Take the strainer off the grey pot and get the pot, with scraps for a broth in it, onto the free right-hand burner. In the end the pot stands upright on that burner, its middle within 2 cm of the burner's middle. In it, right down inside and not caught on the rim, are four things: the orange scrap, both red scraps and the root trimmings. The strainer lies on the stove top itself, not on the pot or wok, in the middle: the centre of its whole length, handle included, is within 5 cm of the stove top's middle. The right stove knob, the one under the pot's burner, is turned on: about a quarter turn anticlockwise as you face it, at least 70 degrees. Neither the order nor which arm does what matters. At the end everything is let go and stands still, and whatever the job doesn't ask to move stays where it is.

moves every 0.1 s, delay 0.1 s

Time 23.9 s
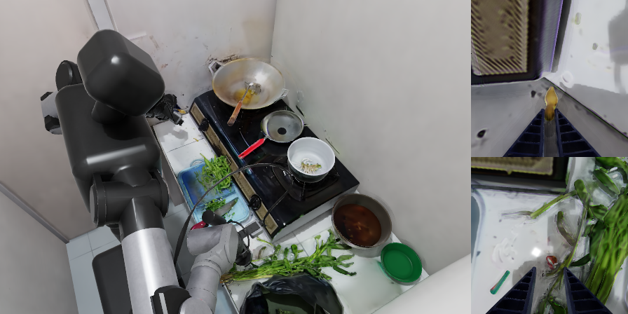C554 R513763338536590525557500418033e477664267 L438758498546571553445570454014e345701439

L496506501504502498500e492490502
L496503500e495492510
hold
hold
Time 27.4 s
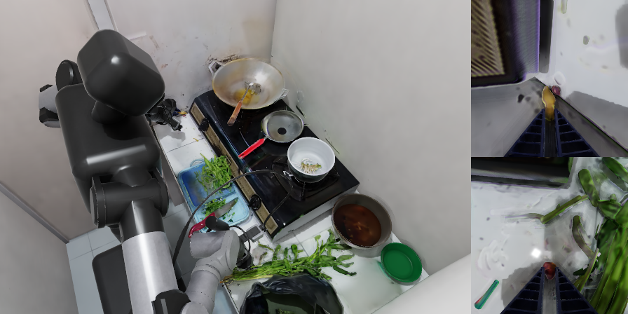C554 R514770338536590526558500418014e475671268 L436764500549567556445573459013e343697442

L483502492
L485501493
L488501494
L490501495
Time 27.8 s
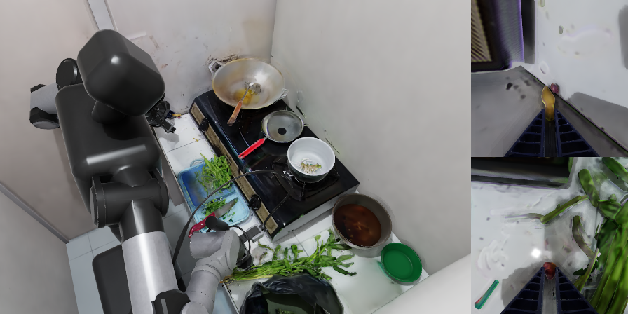C554 R514770338536590526558500418014e475671268 L430764497549567556445573459013e339693437

L495501497
L498501499
hold
hold
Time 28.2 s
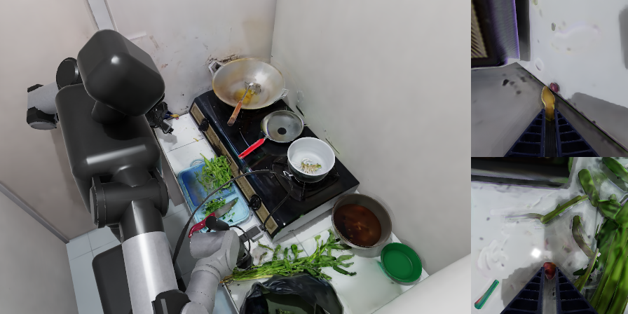C554 R514770338536590526558500418014e475671268 L429764496549567556445573459013e338692434

L503493493500499497500
L507486485500498495500
L520475477502498486500
L529469475505498478500
L534460480504498475500
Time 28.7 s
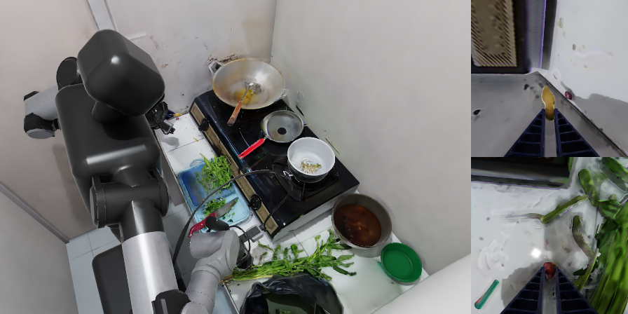C554 R514770338536590526558500418014e475671268 L434756490556557559458582461013e339693424

L535453487502498474500
L538446492500500473500
L537447494498501474500e511510490
L539449493495503474500e510513503
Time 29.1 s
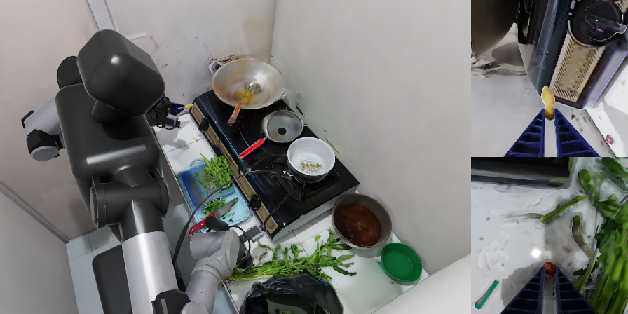C554 R514770338536590526558500418014e475671268 L449736485572532561492592462013e345698407

L541451490493505474500
L541454489490505475500
L542456488488506476500
L545460485486508478500
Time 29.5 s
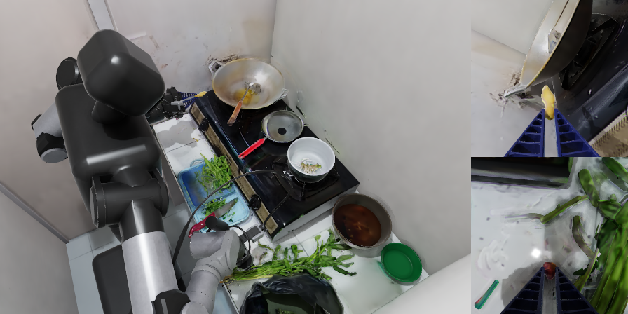C554 R514770338536590526558500418014e475671268 L465717481583510554522584451013e350704410

L546463483485509480500
L549465480484511482500
L550468479483512483500
L553472477481513486500
